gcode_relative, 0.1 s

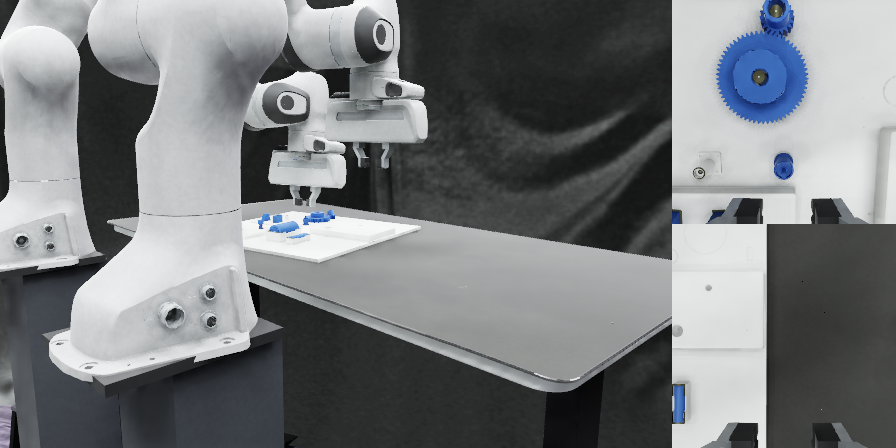R 450 -121 169, 0 0 -100, 17 -99 0, 27. L 513 146 63, -11 -3 -99, 17 -98 1, 24. Camera -312 -802 235, 69 70 -18, 72 -70 0

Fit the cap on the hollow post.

T1 G91 G1 X0.0 Y0.0 Z0.0 A0.0 B0.0 C0.0 S28.0
T2 G91 G1 X-0.1 Y-0.4 Z-1.1 A-0.1 B0.0 C-0.1 S24.3
